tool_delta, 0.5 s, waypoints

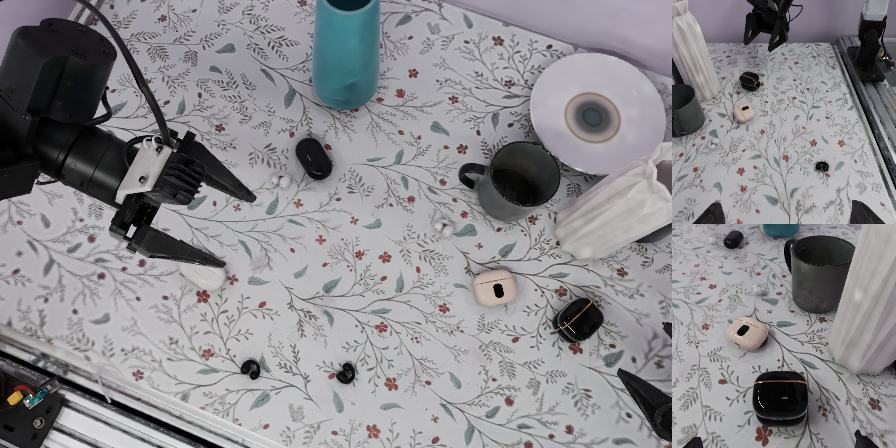R 361 647 28, -57 45 69, 77 1 64, 76. L -100 499 139, 85 38 -35, -38 0 -92, 65. Camera 757, 0 96 27, 100 0 0

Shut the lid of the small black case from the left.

R511497496501503498501 L500500500500500500501
